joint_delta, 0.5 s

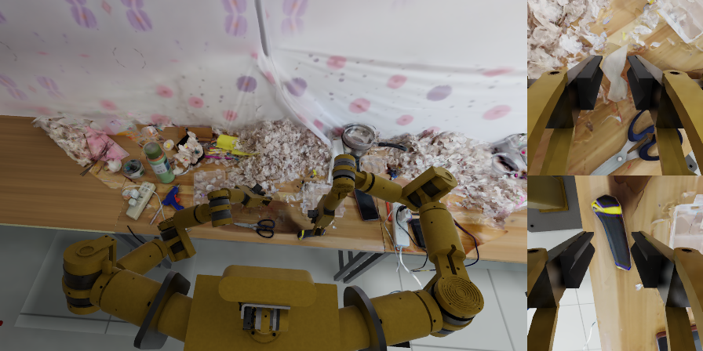R joints -15 68 25 -96 76 108 -2, 334 -185 99, 2 7 -100, 100 -7 2, 37. L joints 38 99 -37 -96 -20 102 -42, 453 17 108, 42 -39 -82, -62 -78 5, 25. Camera -93 6 1202, 51 2 -86, 7 -100 1

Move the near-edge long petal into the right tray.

R494249561342597517432502 L482524640654510219509496
